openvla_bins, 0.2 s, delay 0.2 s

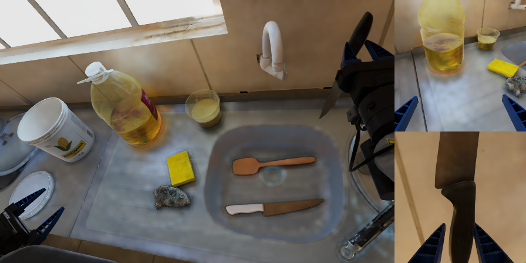R 335 -179 524, 7 -80 60, -98 5 18, 34. L -400 191 684, 61 -62 49, 78 35 -53, 101. Camera 829, -30 -52 -80

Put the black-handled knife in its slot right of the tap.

127 118 127 144 146 128 0 128 128 128 128 128 128 255
